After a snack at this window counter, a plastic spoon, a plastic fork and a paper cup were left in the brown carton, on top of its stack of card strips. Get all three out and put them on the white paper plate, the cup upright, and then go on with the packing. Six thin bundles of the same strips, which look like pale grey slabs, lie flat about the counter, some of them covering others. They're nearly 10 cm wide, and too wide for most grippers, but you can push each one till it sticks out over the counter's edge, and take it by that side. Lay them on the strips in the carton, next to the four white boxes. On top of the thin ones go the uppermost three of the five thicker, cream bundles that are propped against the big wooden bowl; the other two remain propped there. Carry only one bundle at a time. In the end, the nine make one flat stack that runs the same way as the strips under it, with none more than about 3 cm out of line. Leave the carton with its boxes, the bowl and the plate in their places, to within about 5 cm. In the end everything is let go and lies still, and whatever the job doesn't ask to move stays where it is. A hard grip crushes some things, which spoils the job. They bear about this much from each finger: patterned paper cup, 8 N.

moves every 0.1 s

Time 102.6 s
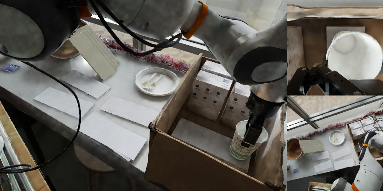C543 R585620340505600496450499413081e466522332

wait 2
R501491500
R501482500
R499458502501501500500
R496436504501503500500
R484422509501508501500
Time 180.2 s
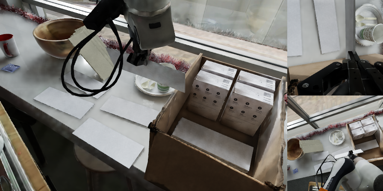C543 R509575369500590543548462579002e400464333

R536500501500498504497
R537501500500498504497
R540502498500498504497
R545502496500498504497
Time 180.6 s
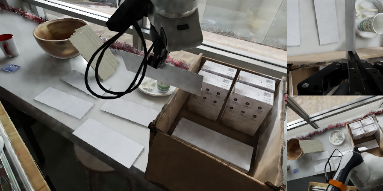C543 R520575367499591541548465580002e411467332

R536501499500498504497
R538502499500498504497
R540502499500498504497
R545502498499498504497
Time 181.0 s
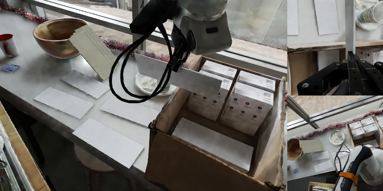C543 R531576364498592539549467581002e421470331

R536502500500498504497
R538503500500498504497
R541503499500498504497
R547502498499498504497
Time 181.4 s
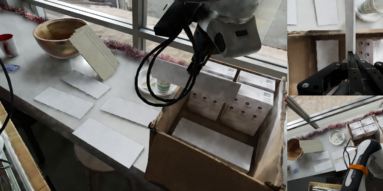C543 R541576360496593537549470582002e430475331

R537502500500498503497
R539503500500498504497
R541504500500498504497
R545503499499498504497
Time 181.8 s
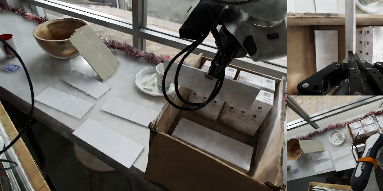C543 R552577357495594535549472582002e440482330

R538503501500498503497
R535503502500498503497
R530503504500498503497
R527502504500498503497
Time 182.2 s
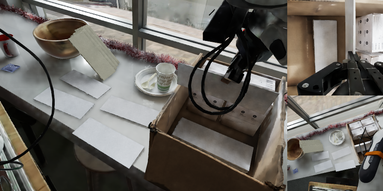C543 R562578355493594533550474583002e448490330

R524502505500498503497
R521502506500498502497
R518502507500498502497
R515501508501497502497
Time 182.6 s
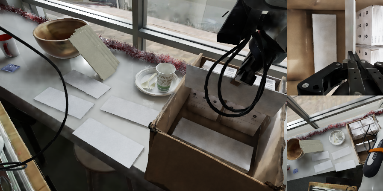C543 R567578353493594533550475583002e453496329

R513501509501497502497
R512501508
R512501508
R508501509
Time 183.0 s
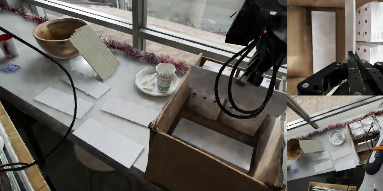C543 R570578353492594532549475584002e456500329

R506501509
R503501510
R501500510
R500500510
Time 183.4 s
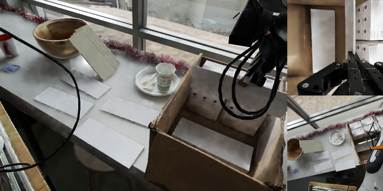C543 R571578353492594532549475584002e457502329

R499500510
R500500510
R500501508
R501501505
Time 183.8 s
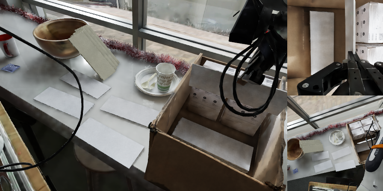C543 R571578355490594533548476584002e458503330

R500500502
hold
hold
hold
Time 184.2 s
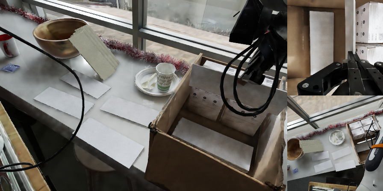C543 R571579355490594533548476584002e458504330

hold
hold
hold
hold
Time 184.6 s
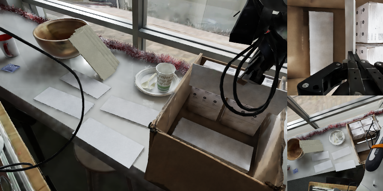C543 R571579355490594533548475584002e458504330

hold
R499515500
R498530500499501500497
R499540500
R501549500
R502553501
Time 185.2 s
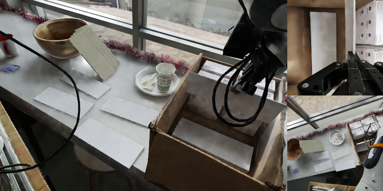C543 R570588355488594533550477583002e459506331

R502550500
R502550500500499497497
R502548500500499497497
R503544500500499497497
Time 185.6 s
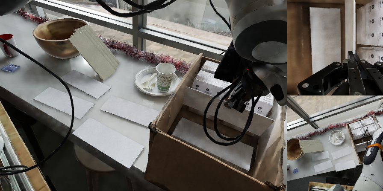C543 R570603355488594533551477583002e461509331

R503532500500499497497
R503527500500499496497
R504523500500499496497
R503522500500499496497
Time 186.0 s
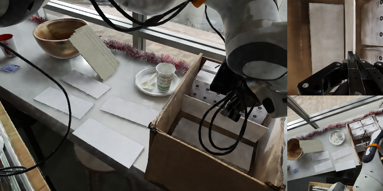C543 R570611355489594533551477583002e462512331

R503519500499499497497
R503517500499499497497
R503516500499499497497
R503515500500499497497
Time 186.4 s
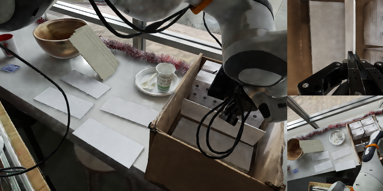C543 R570614355489594533551477583002e463514332

R503514500500499497497
R503514500500499497497
R504514500500498497497
R504512500500498497497
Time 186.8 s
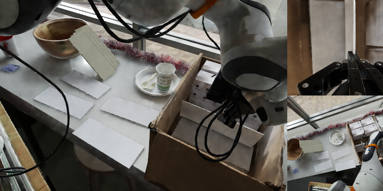C543 R569617355488594533551477583002e463515332

R504510500500498496497
R505507500500499496497
R505505500500499497497
R504505500500499497497
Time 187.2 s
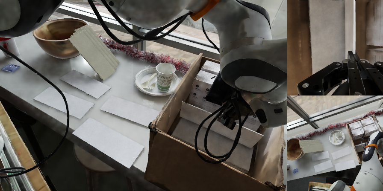C543 R570618355489594533551477583002e464515332

R504505500499499497497
R503504500
R501504501
R499502500
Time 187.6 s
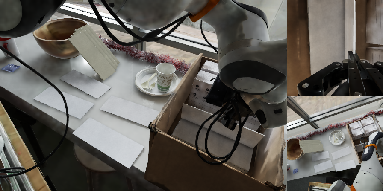C543 R571619355491594533550476583002e464516332

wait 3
R499498500
R499498500
R499498500
R499498500
R499498500
R499498500
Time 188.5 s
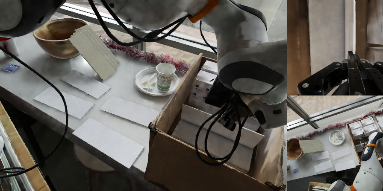C543 R571620355491594532549476584002e464515332

R499500499500500499537
R498502498499500498537
R497505497499500498535
R495507497499500498526
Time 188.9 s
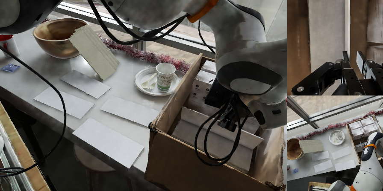C543 R571620355493595532549476584026e463514332

R495508497498500498518
R495508497498500497509
R495508497498500497500
R495508497498500497500
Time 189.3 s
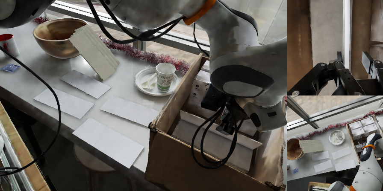C543 R571622354496595530549476584040e463513333

R495507497
R495507497499501498500
R495508496499501498500
R494509495499500498500
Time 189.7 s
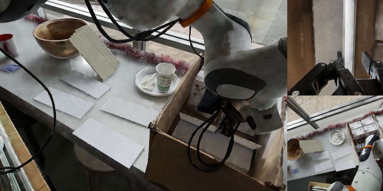C543 R570625352499596528549476584040e462511333

R492511493
R490514491
R490516489499500500500
R490517489
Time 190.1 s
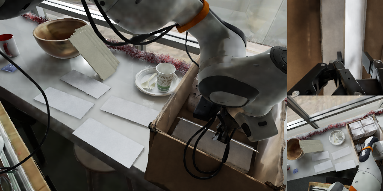C543 R568629349499596527548477584040e462511333

R491518490498500501500
R492518492498500502500
R494519494497500502500
R497521495496499502500
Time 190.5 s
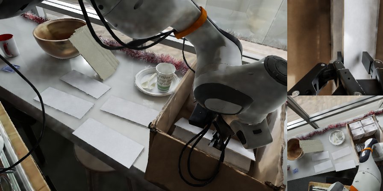C543 R565632345498597525549480585040e462511332

R497520492496499502500
R496518489496499502500
R496500488496499501500
R497482489497499501500
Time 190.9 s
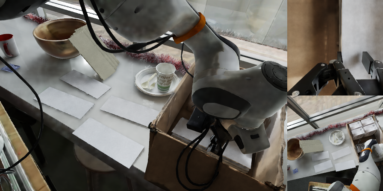C543 R563635342496597522550482585040e462511333

R498456493
R496435497
R492422500
R489417501499499503500
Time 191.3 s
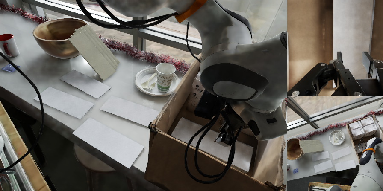C543 R566617341499598522548481586040e457503333

R480421506498500504500
R473426510498501504500
R463446516497501505500
R456463520497501505500
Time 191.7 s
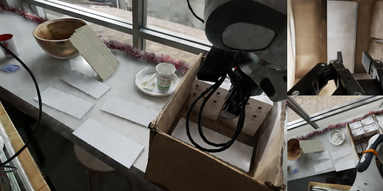C543 R561594345498598522548481586040e449491334

R451477521497501505500
R459488515497501504500
R459495515497501503500
R459499516496501502500
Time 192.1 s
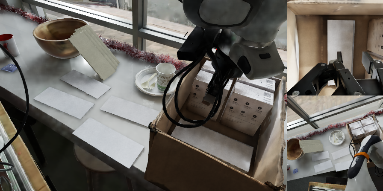C543 R550590351495598522549484586040e440483336

R457502519496501502500
R464501516496501501500
R463504515496501501500
R462507513496502500500
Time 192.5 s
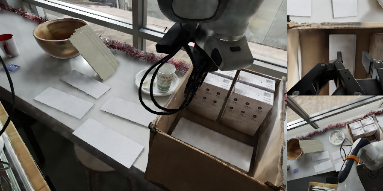C543 R539591357493598520549486586040e434478338

R458510514495502500500
R465508511495501500500
R465511510495501499500
R464514508495501499500
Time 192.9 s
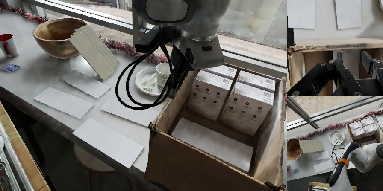C543 R528595361493598517549488586040e427474338

R461518508494501499500
R468515506495501499500
R469517506494501499500
R469519504494501498500
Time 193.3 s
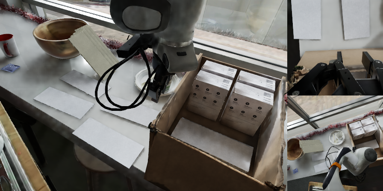C543 R517601363493599513550492586040e423472339

R467523504494501498500
R473519504495501498500
R472520504494501498500
R472520504494501498500
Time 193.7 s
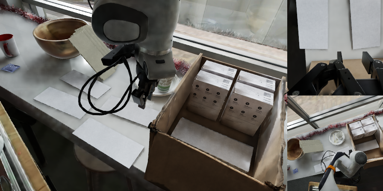C543 R508609363494599509550496586040e421471339

R469523504494501498500
R475518504495501498500
R474519504495501498500
R474520505495501498500
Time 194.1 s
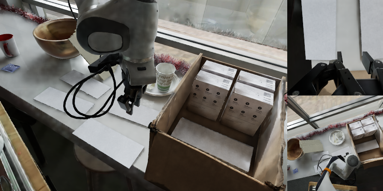C543 R498617363494600504551500586040e420471340

R470524505494501498500
R476519506495500498500
R477522506495500498500
R478525506496500498500
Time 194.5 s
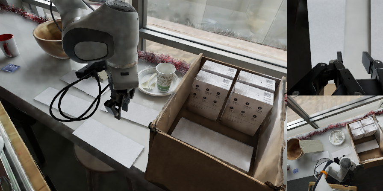C543 R488623364495600499551503586040e419471342

R476531506495501498500
R484527505496501499500
R491530504497501499500
R499531503
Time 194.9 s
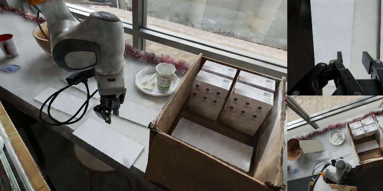C543 R480631365496600497551505586040e421472345

R503532502497500499500
R505525503
R507523504
R510521505
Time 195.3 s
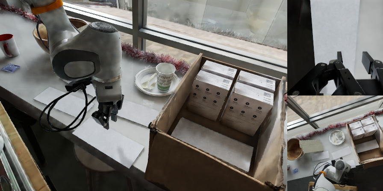C543 R478637364496600495551506586040e426475348

R512520505
R512519505
R512518506
R512517506
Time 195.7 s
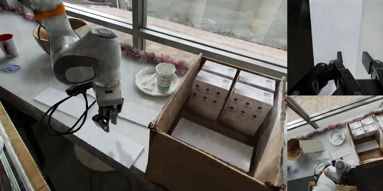C543 R478641364496600495551507586040e429477350

R512517507
R512517507
R512515508
R512512508
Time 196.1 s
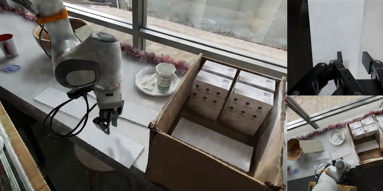C543 R479643363496600494551507586040e431479351

R511509508
R511507509
R510507509
R509507508
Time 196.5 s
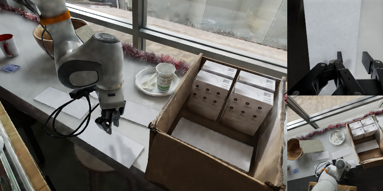C543 R480644364497600494551507586040e432480352

R505506505
R502504502
hold
hold
